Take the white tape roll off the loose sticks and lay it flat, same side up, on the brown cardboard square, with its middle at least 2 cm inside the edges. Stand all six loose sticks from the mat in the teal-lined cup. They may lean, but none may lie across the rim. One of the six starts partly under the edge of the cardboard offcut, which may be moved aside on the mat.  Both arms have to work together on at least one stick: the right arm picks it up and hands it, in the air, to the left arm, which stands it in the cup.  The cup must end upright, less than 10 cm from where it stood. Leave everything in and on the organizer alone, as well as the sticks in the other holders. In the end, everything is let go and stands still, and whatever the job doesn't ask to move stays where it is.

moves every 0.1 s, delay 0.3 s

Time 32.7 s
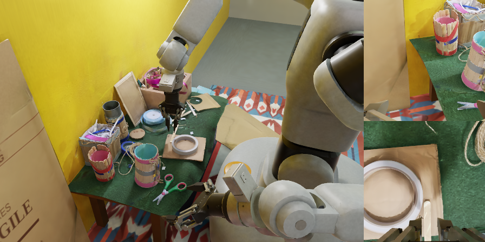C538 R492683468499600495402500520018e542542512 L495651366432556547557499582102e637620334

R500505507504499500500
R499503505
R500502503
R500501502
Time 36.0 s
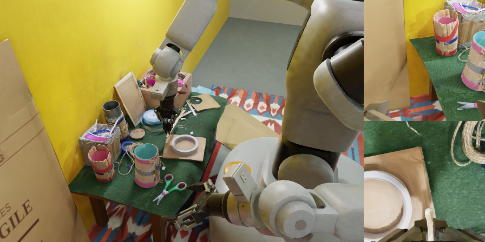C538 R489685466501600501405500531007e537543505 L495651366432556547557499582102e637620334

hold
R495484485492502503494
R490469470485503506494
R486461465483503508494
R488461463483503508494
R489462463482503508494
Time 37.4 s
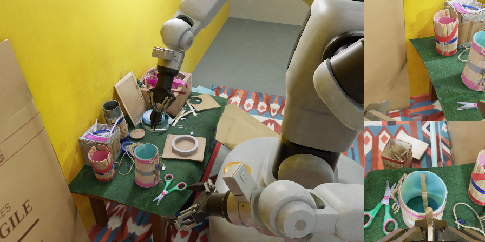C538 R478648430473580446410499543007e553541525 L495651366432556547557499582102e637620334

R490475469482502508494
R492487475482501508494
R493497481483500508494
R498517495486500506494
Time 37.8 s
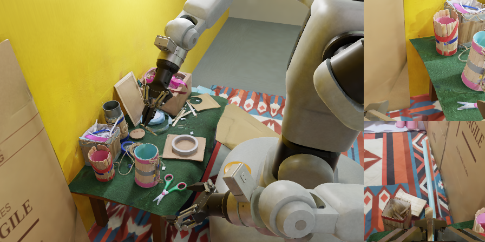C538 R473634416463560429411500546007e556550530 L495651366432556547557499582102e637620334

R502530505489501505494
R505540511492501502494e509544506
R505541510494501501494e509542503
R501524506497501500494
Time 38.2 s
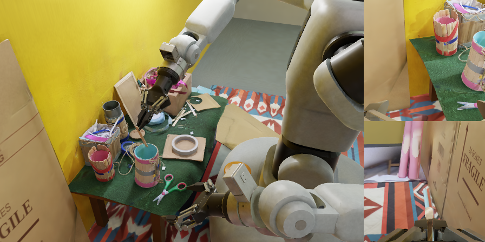C538 R471636412457538418411499546007e557563532 L495651366432556547557499582102e637620334

R502522504499501500494
R500521503
R503526502499500500494
R502516500
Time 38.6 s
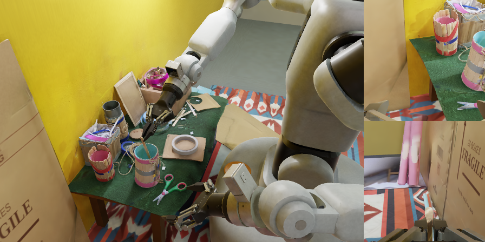C538 R472647415456533416411500546007e559574533 L495651366432556547557499582102e637620334

R501514501
R501513500
R502514500e502512498
R502512499e502512499
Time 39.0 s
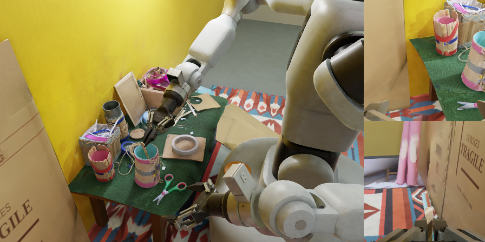C538 R473653416456532416412500547007e559579532 L495651366432556547557499582102e637620334

R500508500
R500508501
R500507500
R501508499
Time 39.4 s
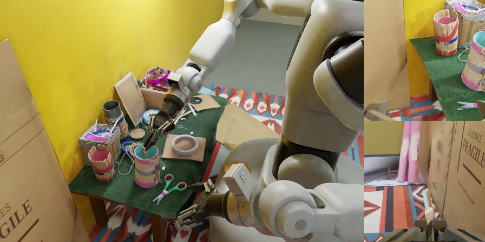C538 R473657416456532416411500546007e559581531 L495651366432556547557499582102e637620334

R501507499
R501506499500500500517
R501504499500499500517
R501503499500499500514
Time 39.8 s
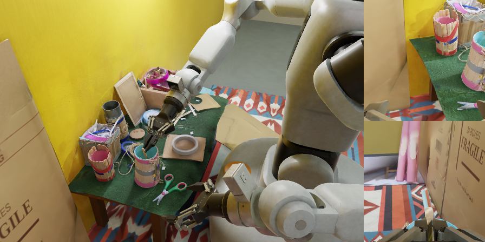C538 R473659416456532416412500547007e559583531 L495651366432556547557499582102e637620334

R501502500
R501502499
R501502499
R501501499
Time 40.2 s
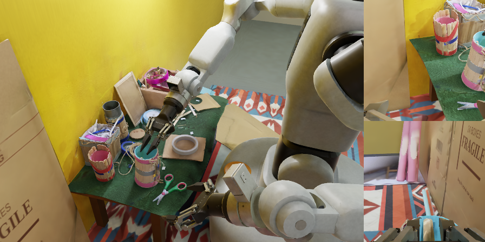C538 R473660416456532416411500546022e559583531 L495651366432556547557499582102e637620334

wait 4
R507496513502500499500
R514492525503500498500
R513488531503501499500
R514493530509500496500
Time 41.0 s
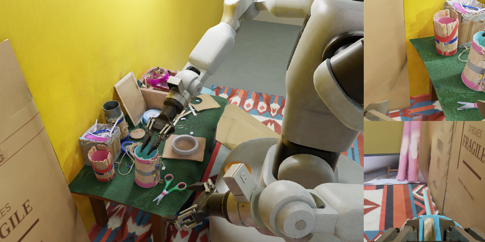C538 R474660416457533416411500546023e560583531 L495651366432556547557499582102e637620334

R516499530515500492500e520475517
R512498531516500493500e518476514
R510498530516501495500
R508503532517501496500
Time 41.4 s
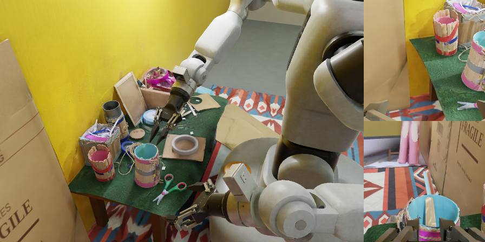C538 R480660428459544420411501546023e567575538 L495651366432556547557499582102e637620334

R509506533517501496500
R504503521510501498500
R503504521510501499500e506495503
R505511530515501497500e506495503
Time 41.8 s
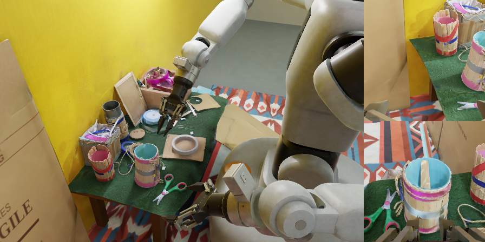C538 R485663441463566434412498547023e571566542 L495651366432556547557499582102e637620334

R502504521510501499500
R502503520510501499500
R505510530515501498500
R503506522511501499500
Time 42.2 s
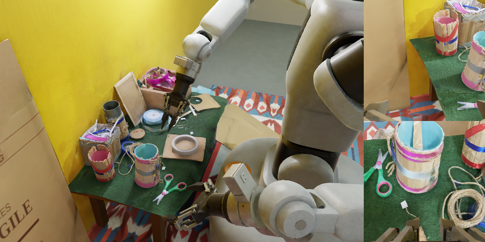C538 R487667452465578448412492547023e573562543 L495651366432556547557499582102e637620334

R503506520511501498495
R506510528515501497495
R503506521511500499500
R504507521511500498500e489482492
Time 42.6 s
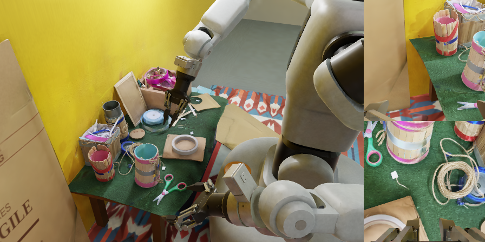C538 R489670461467586462413487547022e572559542 L495651366432556547557499582102e637620334

R505511529515501497500e484478488
R503506523511500499500
R504507524511501498500
R506511531515502497500e482485486
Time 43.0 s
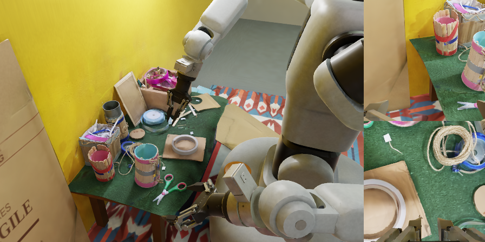C538 R491675473470594482413481545018e568554539 L495651366432556547557499582102e637620334

R503507520511501498500e481481484
R502506522511500499500
R502507526513501499500
R504509524512501498500e478481477
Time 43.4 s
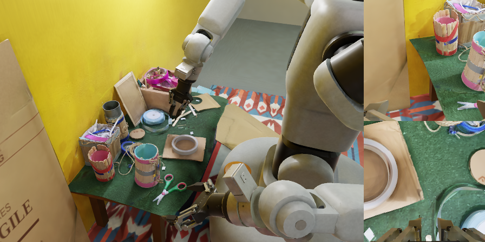C538 R493679481473596496413477543018e563549535 L495651366432556547557499582102e637620334

R502504514507500499500
R500502514506500499495
R501503514506501499495e487488483
R501503513506500499500e485486480
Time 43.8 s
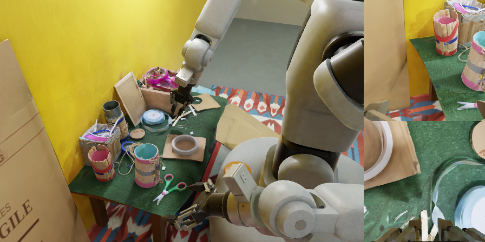C538 R495682490475596511412473540018e556544528 L495651366432556547557499582102e637620334

R500501513506500499500
R500501510504501500500
R500501507503500500500e489489483
R502503506503500499500e486486478
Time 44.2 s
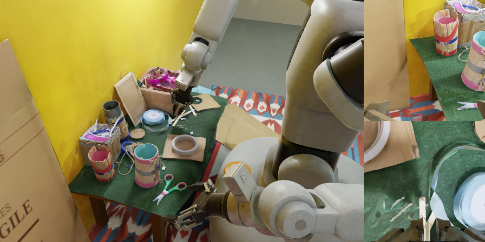C538 R496683494477596518412471538014e551540522 L495651366432556547557499582102e637620334

R498500510504500500500
R499500510504501500500
R500500506e490490480
Re491490482
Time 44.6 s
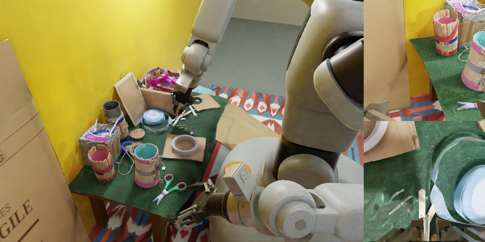C538 R496684497478595522412470537014e547537516 L495651366432556547557499582102e637620334

R498497504
R499498503
R499499502
R499499501
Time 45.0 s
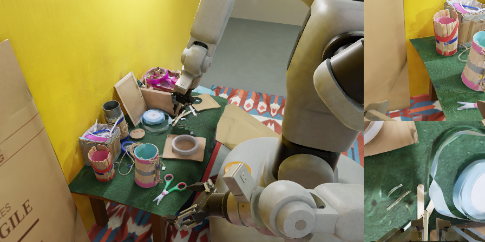C538 R496685498478594525412470537014e544535511 L495651366432556547557499582102e637620334

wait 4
R500509503
R501519505
R502519505
R502514503e491505489
R500508501e491499486
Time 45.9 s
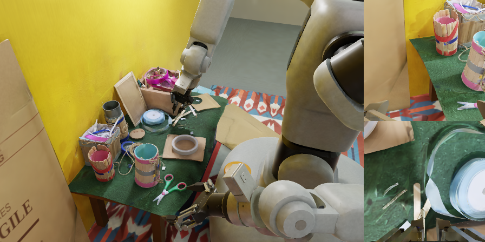C538 R495687500477594525412469537014e543536511 L495651366432556547557499582102e637620334

R500504503
R499502503501500500494
R499503501500500500494
R501503500500499500488
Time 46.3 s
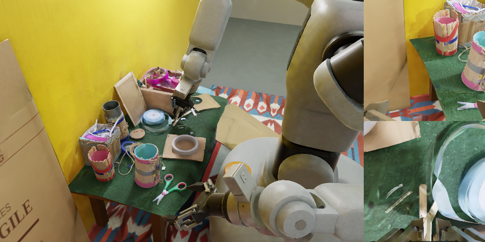C538 R496691500478594525412470537014e541538509 L495651366432556547557499582102e637620334

R502502500500499500492
R502502500
R502502499
R502502499
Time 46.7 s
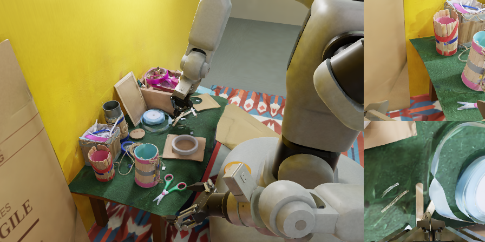C538 R495691501477594525412469537002e541538508 L495651366432556547557499582102e637620334

R511487492
R520473484
R513478486
R502491494e502490496
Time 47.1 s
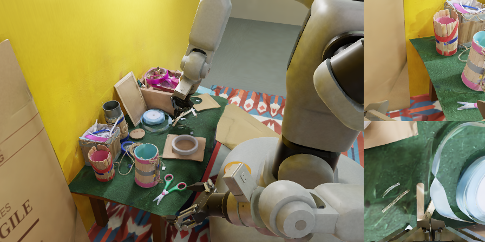C538 R497690500477594526412469536002e541537508 L495651366432556547557499582102e637620334

Re499496496
hold
hold
hold
